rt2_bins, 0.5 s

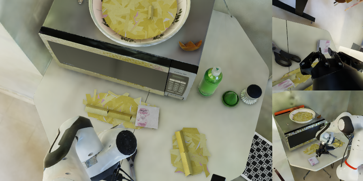R 465 47 86, -10 48 -87, -16 85 49, 37. Camera 372 -212 1218, 31 14 -94, 38 -92 -2

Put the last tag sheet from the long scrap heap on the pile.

0 128 128 124 128 128 128 150
